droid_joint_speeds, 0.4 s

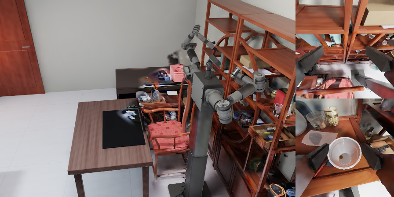R joints 16 110 4 -79 52 106 101, 496 6 284, 81 -13 -57, -16 -99 0, 57. L joints -99 20 18 -111 64 -107 136, 259 489 551, 78 -4 -62, -2 -100 3, 80. Camera -816 -1905 1428, 13 86 -50, 99 -15 0

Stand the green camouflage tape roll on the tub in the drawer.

[-0.01, 0.00, 0.00, 0.00, -0.02, 0.00, 0.00, 0.12, 0.00, 0.00, 0.00, 0.00, 0.00, 0.00, 0.00, 0.00]
